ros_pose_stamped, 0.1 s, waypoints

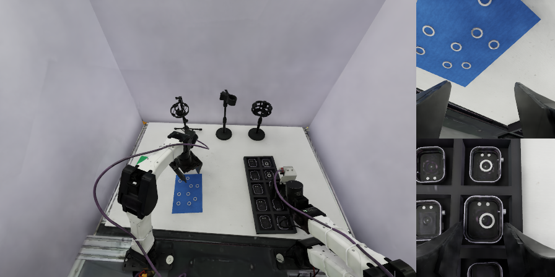R 280 -268 61, 84 1 -54, 1 -100 -1, 43. L 327 147 105, 4 5 -100, 63 -78 -1, 70. Camera -77 43 832, 66 2 -75, 0 -100 -3
right_pose: {position: {x: 0.2796, y: -0.2679, z: 0.0607}, orientation: {x: -0.877, y: -0.004, z: -0.481, w: 0.006}}
right_gripper: {position: 0.0430}
left_pose: {position: {x: 0.3275, y: 0.1466, z: 0.1047}, orientation: {x: -0.942, y: -0.334, z: -0.028, w: 0.015}}
left_gripper: {position: 0.0698}

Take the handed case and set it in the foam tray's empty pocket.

right_pose: {position: {x: 0.2826, y: -0.2689, z: 0.0509}, orientation: {x: -0.877, y: -0.003, z: -0.480, w: 0.003}}
right_gripper: {position: 0.0002}
left_pose: {position: {x: 0.3273, y: 0.1468, z: 0.1040}, orientation: {x: -0.941, y: -0.336, z: -0.032, w: 0.015}}
left_gripper: {position: 0.0704}
